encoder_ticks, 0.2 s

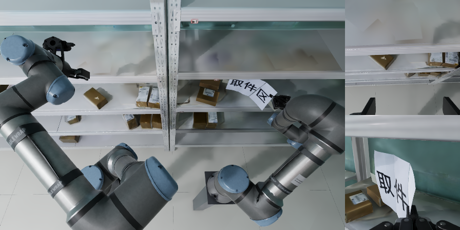R joints -137 -139 -107 20 163 -47, 504 -655 217, 84 51 -21, 52 -85 3, 3. L joints -45 -53 -110 -86 71 42, 372 353 535, 47 0 -88, -3 -100 -1, 88. Camera -166 -34 1143, 50 -2 -86, -2 -100 1
493,469,825,2280,3903,1519,3,1531,1444,798,1065,2852,2530,88

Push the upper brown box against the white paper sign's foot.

503,436,832,2293,3907,1505,0,1471,1463,738,1128,2862,2477,62
